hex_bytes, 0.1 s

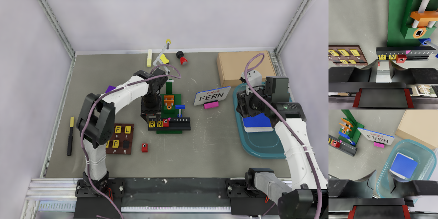R 277 759 436, -30 70 64, 90 0 43, 39. L -86 888 450, 1 100 1, 100 -1 -1, 35. Camera 959, -3 87 49, 100 4 0

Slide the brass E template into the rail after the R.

8008008008008008009077E26F283B8087F58039EB
